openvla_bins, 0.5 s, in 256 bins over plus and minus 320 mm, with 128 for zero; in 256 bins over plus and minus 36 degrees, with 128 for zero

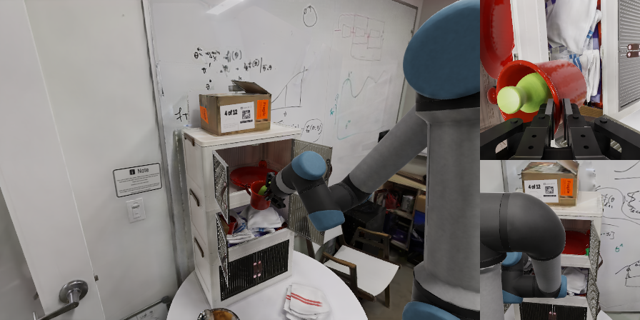R 102 127 829, -26 40 88, 26 90 -34, 7. Camera 1008, -2 -95 -30

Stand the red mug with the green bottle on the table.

138 181 141 109 109 113 1
